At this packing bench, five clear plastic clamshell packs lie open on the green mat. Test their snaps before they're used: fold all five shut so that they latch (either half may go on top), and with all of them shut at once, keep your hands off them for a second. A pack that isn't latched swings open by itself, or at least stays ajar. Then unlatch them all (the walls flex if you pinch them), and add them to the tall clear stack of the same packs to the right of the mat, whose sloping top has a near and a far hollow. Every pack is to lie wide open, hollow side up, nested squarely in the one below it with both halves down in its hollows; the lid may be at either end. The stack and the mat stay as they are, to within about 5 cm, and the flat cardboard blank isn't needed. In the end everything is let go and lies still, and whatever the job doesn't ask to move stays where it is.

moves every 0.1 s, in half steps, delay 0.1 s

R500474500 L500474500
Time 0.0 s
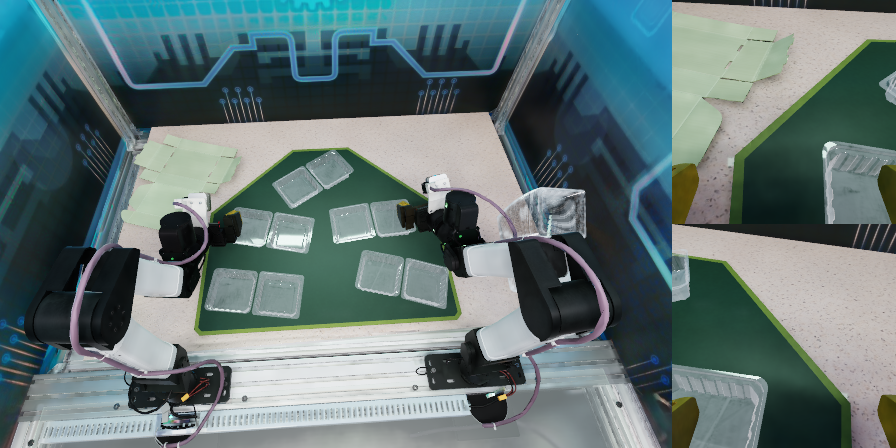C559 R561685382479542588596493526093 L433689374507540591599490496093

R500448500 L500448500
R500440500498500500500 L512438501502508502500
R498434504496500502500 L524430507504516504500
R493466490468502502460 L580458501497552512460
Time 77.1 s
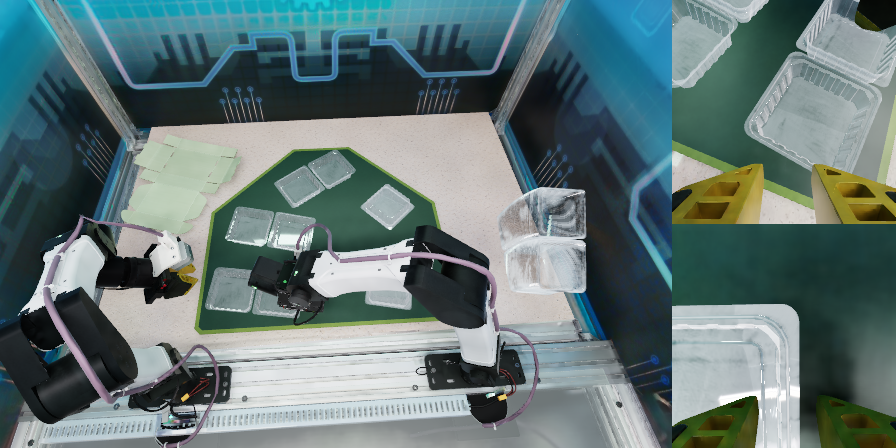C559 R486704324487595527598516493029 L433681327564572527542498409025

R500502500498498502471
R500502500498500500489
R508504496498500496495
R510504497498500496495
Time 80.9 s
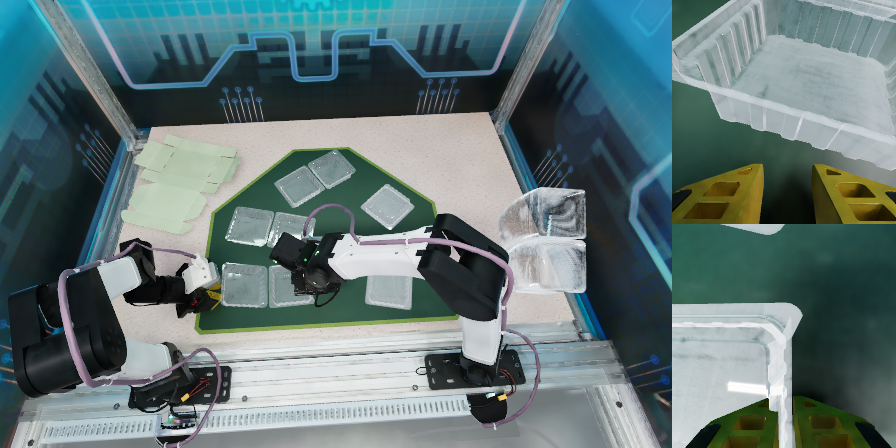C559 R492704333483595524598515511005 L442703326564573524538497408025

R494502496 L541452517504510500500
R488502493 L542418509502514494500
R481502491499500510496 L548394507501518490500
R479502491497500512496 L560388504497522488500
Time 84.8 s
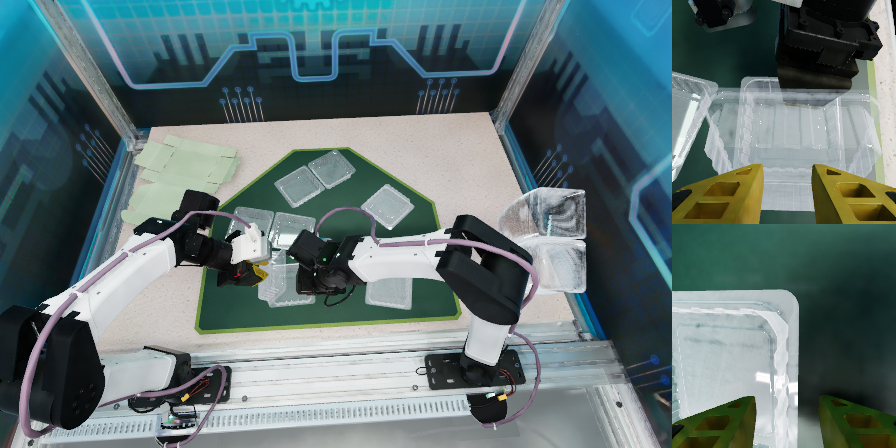C559 R492703331467592519594532511032 L471680330568573508512499401025

R483430517508502508500
R483452517508502508500
R485468515508502506500
R481468517508502508500
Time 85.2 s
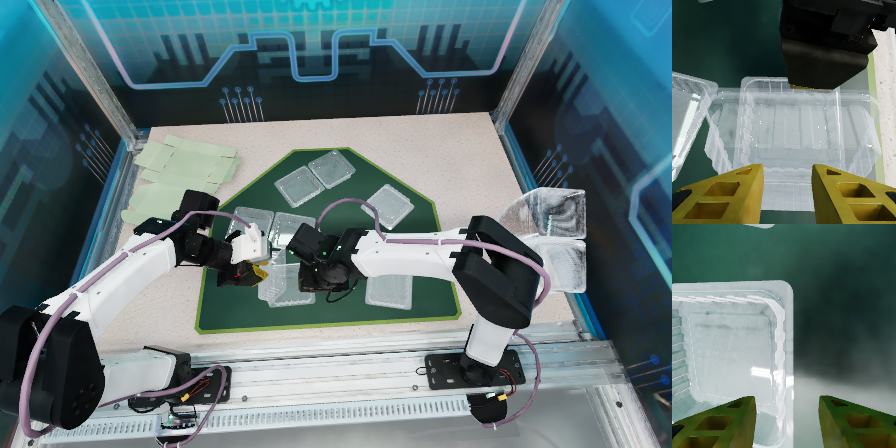C559 R495698330470594518595528511032 L471680330568573508512499401025

R477466519509502511500
R477466521509502511500
R479468519509502511500
R485476515508502508500
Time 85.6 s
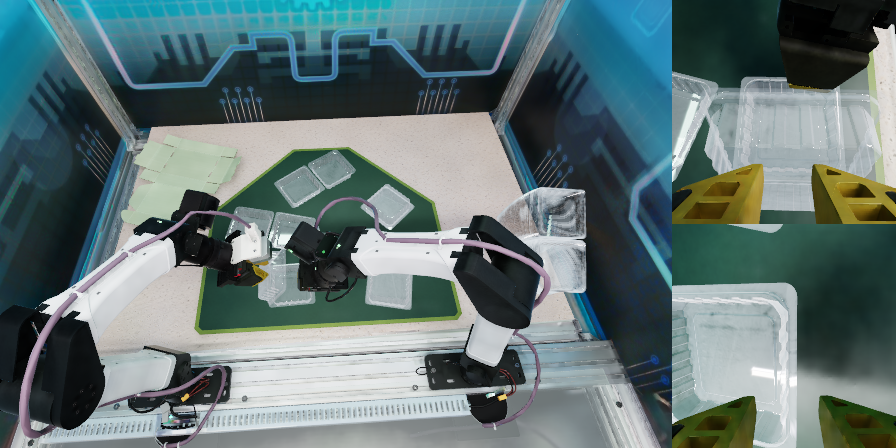C559 R494696331470594518595529511032 L471680330568573508512499401025

R489484511506502506500
R491492509504500504500
R494496508
R494498506
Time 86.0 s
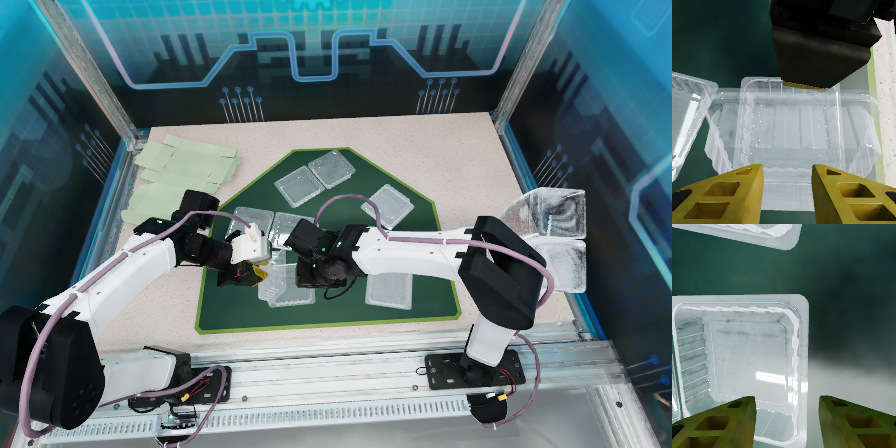C559 R493694332468593520595530511032 L471680330568573508512499401025

R494498504
R494498502
hold
hold
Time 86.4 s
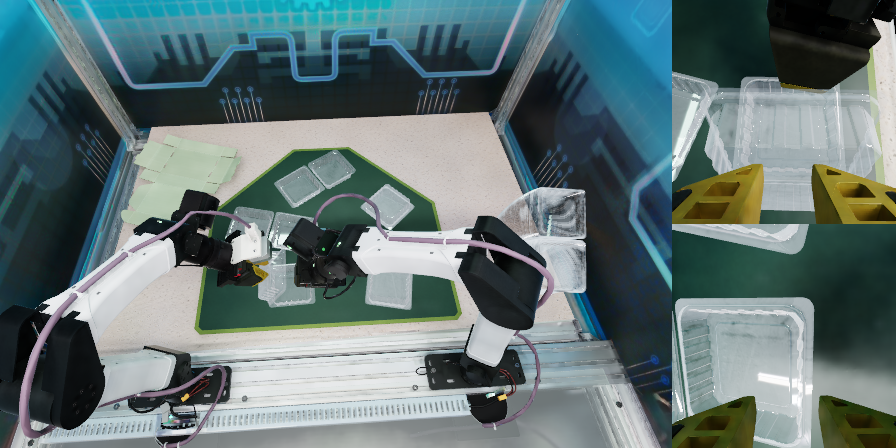C559 R492694332467592521594531511032 L471680330568573508512499401025

hold
hold
hold
R526506502500500508468
R552510505497500518468
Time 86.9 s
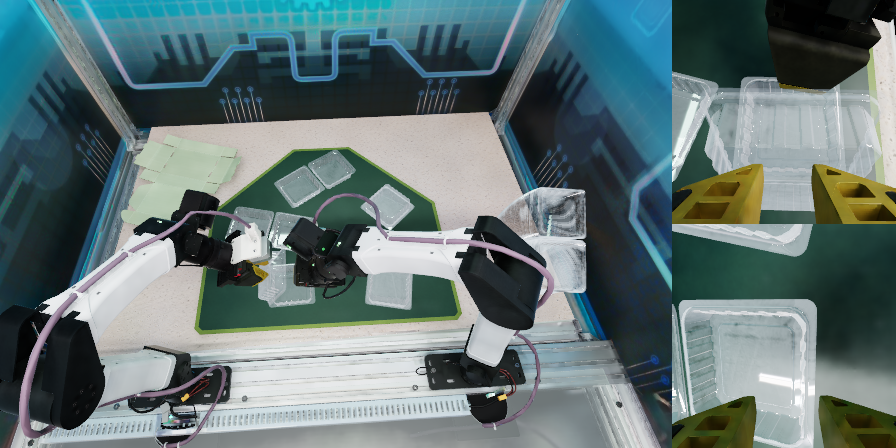C559 R492693332466592521594532511022 L471680330568573508512499401025

R560522502497500518488
R550534499495496516500
R515552491495492512500
R499568486494490508500
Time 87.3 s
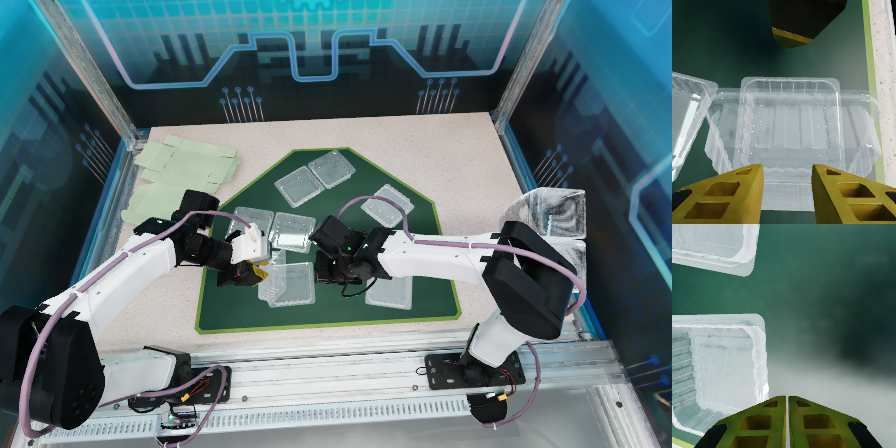C559 R500695335460589524592539508000 L471680330568573508512499401025

R497556488494492504500
R499548488494494500500
R505540486492494498500 L508502500
R511538483492494496500 L514504501
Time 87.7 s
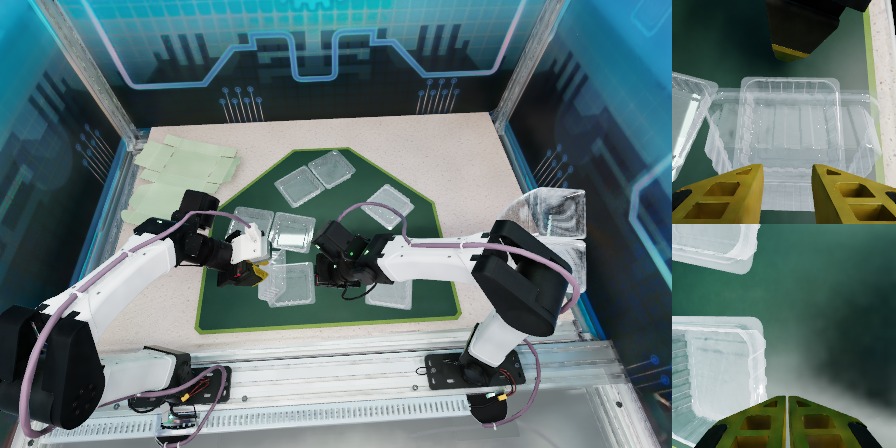C559 R498698335456586524590543510000 L471680330568573508512499401025

R513540481490494493500 L534508504
R515542479490494493500 L548514507
R515536481490496493500 L553524515
R511522489494496496500 L547536523500490502500
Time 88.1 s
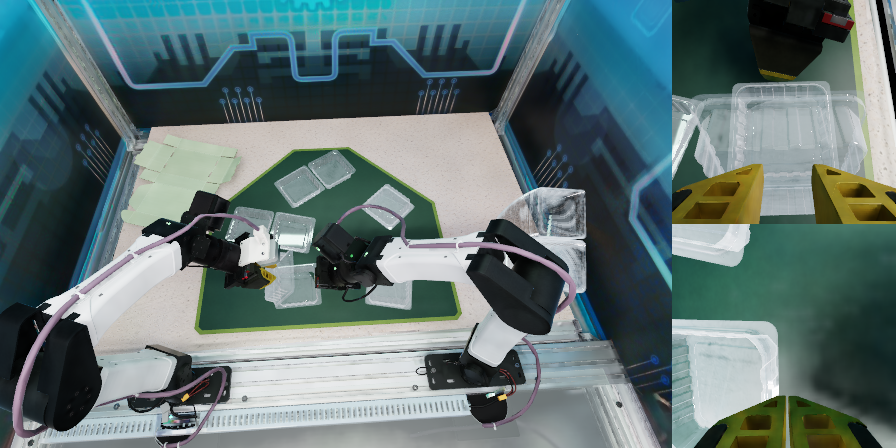C559 R499701334457587522590542510000 L476679328570572504508499400025

R504508496 L538556526500488504500
L533570524500488506500
L525578520500488506500
L523578519500488506500
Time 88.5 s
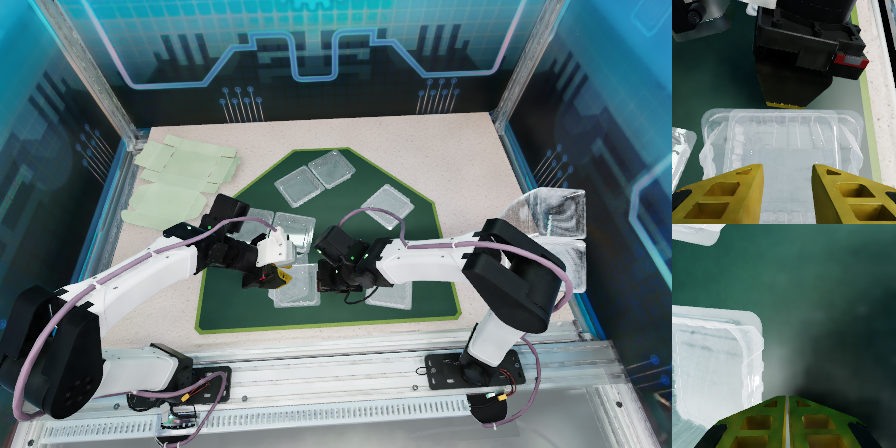C559 R500703333457588520590541511000 L484683329570571504507498400025

R514492501 L515576521502488506500
R526486504 L511576519502490506500
R530462502500502496500 L501560516504490506500
R524434501502500492500 L495550512502490506500
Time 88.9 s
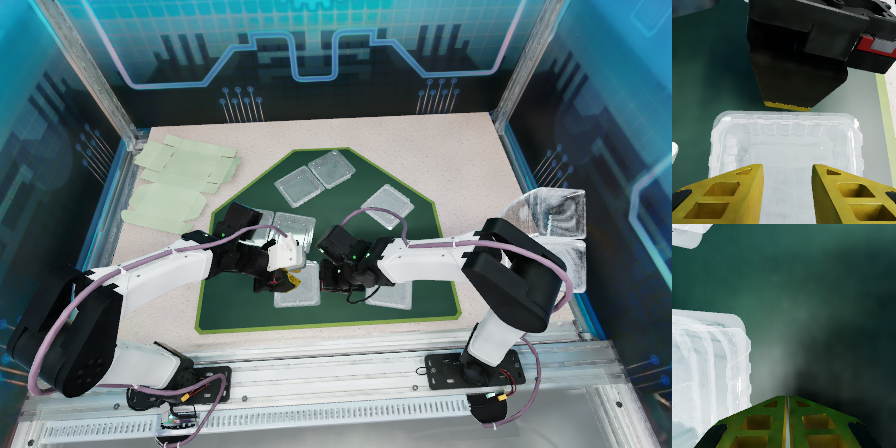C559 R502704334459589520591540510000 L487690330570571504508498400025

R516396497505498478500 L493538510502492506500
R508368500506498466500 L494532508502492506500
R512388501508500468500 L492526506500492506500
R527430490504500470500 L492518504500492508500
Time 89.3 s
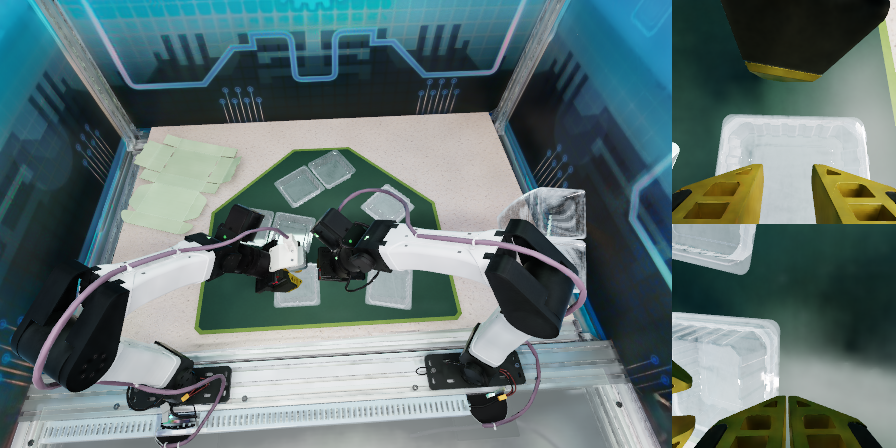C559 R500690336463590521593536511000 L488692331571571506509499400025

R545480481500502472500 L492482502500494506500
R541490482499502478500 L492450502500494506500
R520482499503504486500 L490434503500494506500
R507476510505506490500 L492426508502496504500
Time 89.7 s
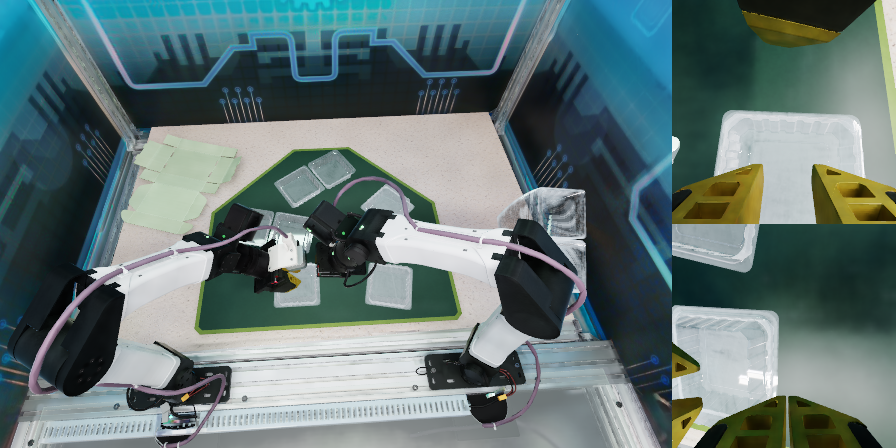C559 R503687334472594520596527511000 L487689331570571506510499401025

R487472547505518490530 L446458537
R473474581505528488530 L402486568496500506500
R465480608503538484519 L364502596494502504500
R471484622503548482500 L360510598494512502500
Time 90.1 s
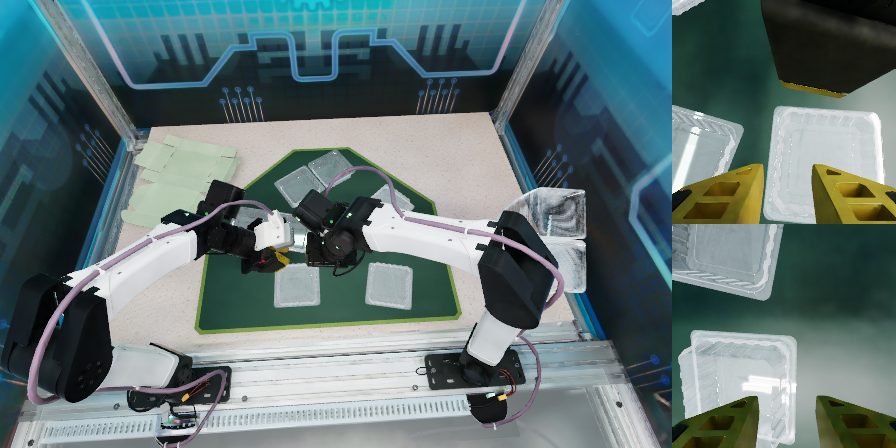C559 R498684342474594522597525507029 L478680341569572512516501401025

R486484595501542482500 L369510582494522500500
R502486564501534482500 L377504573496526496500
R521488523499524484500 L388502561494524494500
R526490506499516486500 L397504554492522494500
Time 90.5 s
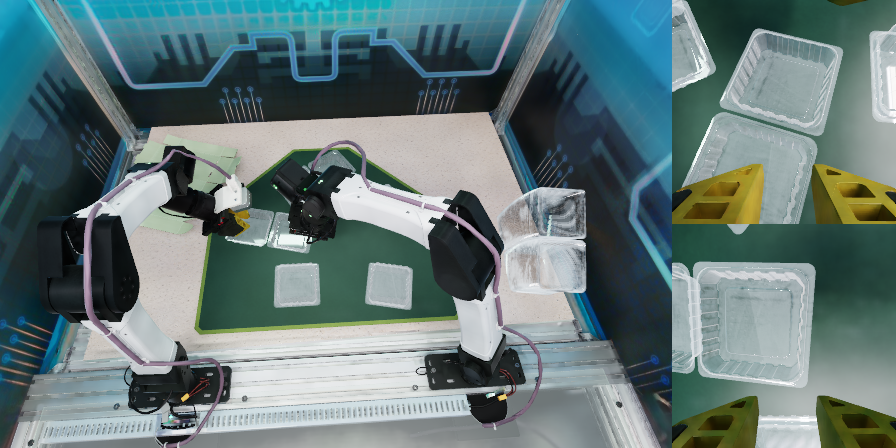C559 R491683358480594527597523491029 L454681363567573513515503401025

R526492500499512488500 L407506544491520491500
R522492501501510490500 L411510541489518491500
R520490503501510490500 L441510516485514491500
R518490505501510490500 L466510496483510491500
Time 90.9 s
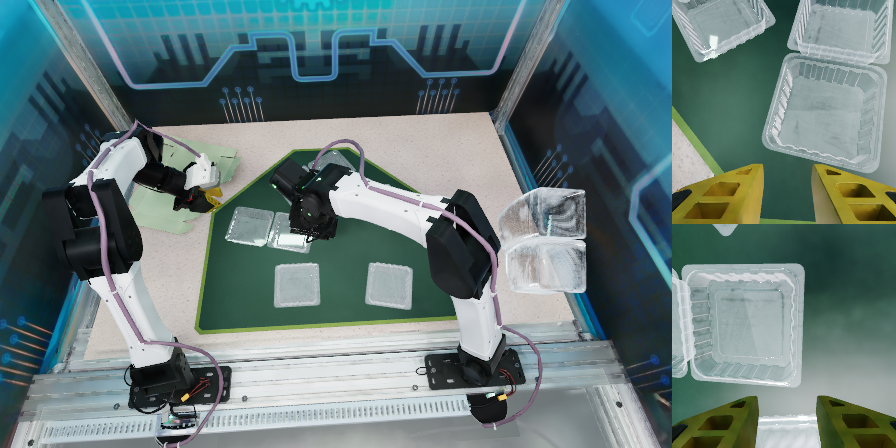C559 R492683358483595526597520489029 L436681377567574511509507401025

R514492505500508492500 L494508474483508491500
R512498501500506494500 L502508472483506491500
R510502499 L504510474484504493500
R504502498 L503510480484502493500
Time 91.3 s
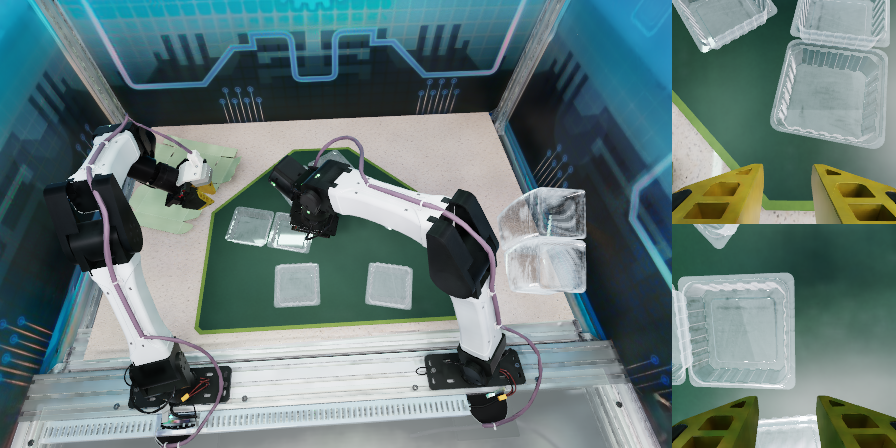C559 R493682358487595527597518485029 L433681378568573508505505400025

L503512482486500493500
L503512482486500493500
L501512484488500493500
L501508488490500495500
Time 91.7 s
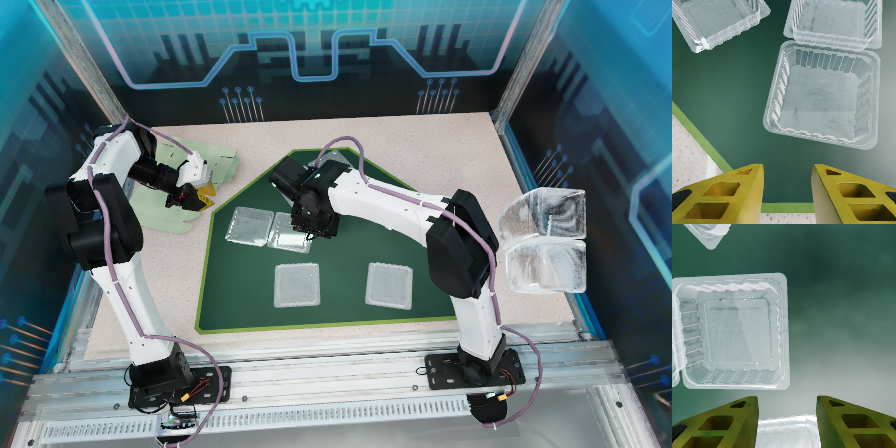C559 R494682358488595527597516484029 L434681377568573505505503400025

L500502494494500496500
hold
L500496500
hold
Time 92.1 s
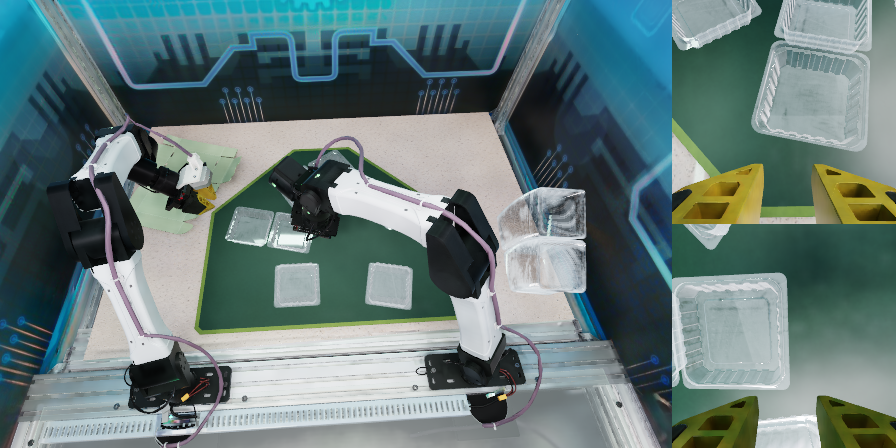C559 R494682358488596527597516484029 L434682375570571502505498400025

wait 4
R496520506
R491540511
R485572521500496500500 L500502502
R478596531
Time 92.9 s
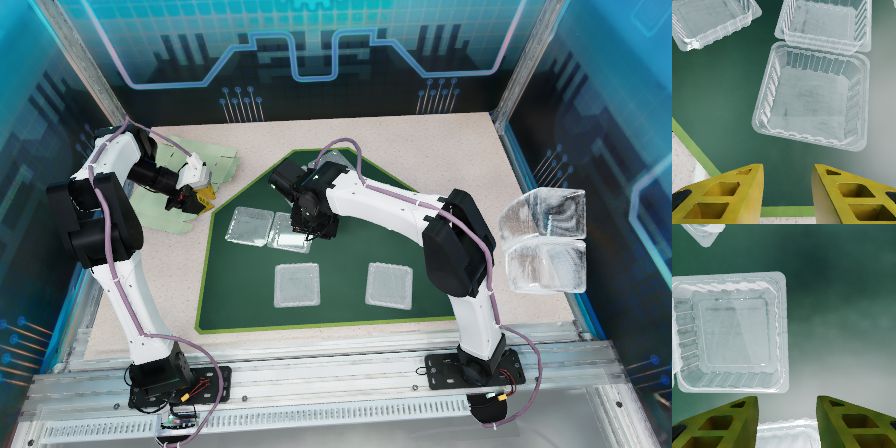C559 R494685359489596527598515484029 L434682375571571502505498400025

R482596531 L502528498
R484584527502494504500 L504552494500498502500
R487558521504494506500 L508576492
R487542517504494506500 L508588494502496502500
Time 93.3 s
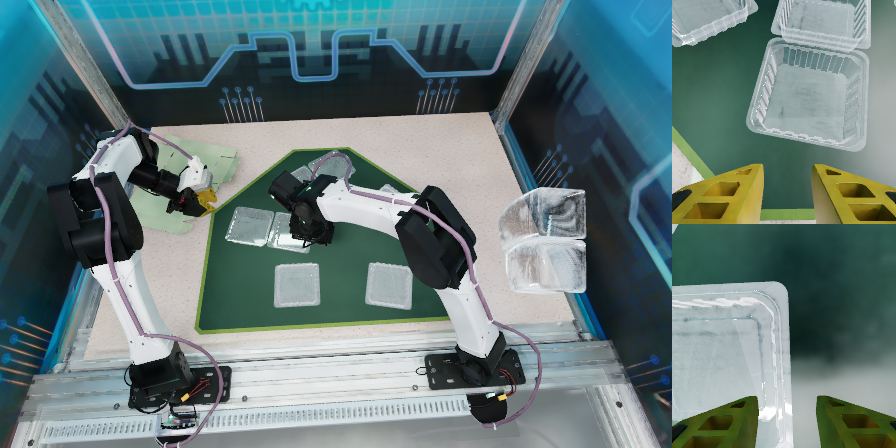C559 R492699363491596526598514484029 L434686374571570501505497400025

R489534513502496506500 L510580507508496502500
R494534508 L511572511508496502500
R498528504 L513562513506498502500
R500522500 L515556513
